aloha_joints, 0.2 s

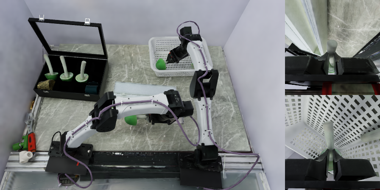R joints 10 152 148 -65 -12 63, 548 -142 75, 30 27 -92, -71 -58 -40, 8. L joints -73 133 123 -88 -17 9, 165 -47 112, 24 22 -95, -96 -9 -27, 11. Camera -191 -28 939, 50 2 -87, 8 -100 2
[-1.277, 2.329, 2.143, -1.533, -0.304, 0.152, 0.13, 0.175, 2.655, 2.575, -1.138, -0.213, 1.092, 0.10]

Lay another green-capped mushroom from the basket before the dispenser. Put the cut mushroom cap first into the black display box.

[-1.204, 2.089, 1.947, -1.377, -0.434, 0.092, 0.00, 0.183, 2.558, 2.616, -1.222, -0.203, 1.104, 0.04]
